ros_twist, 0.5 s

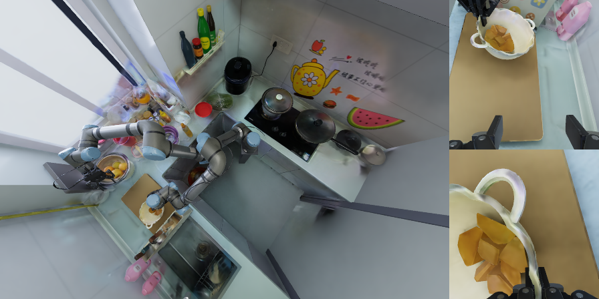R -541 536 99, -19 27 -94, 55 -77 -33, 9. L -398 844 293, -61 -25 -75, -72 57 39, 71. Camera -372 -5 1201, 27 3 -96, 2 -100 -3

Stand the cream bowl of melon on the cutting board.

right_twist: {linear: {x: 0.000, y: 0.000, z: -0.008}, angular: {x: 0.00, y: 0.00, z: 0.00}}
right_gripper: {position: 0.003}
left_twist: {linear: {x: 0.000, y: 0.000, z: 0.000}, angular: {x: 0.00, y: 0.00, z: 0.00}}
left_gripper: {position: 0.072}
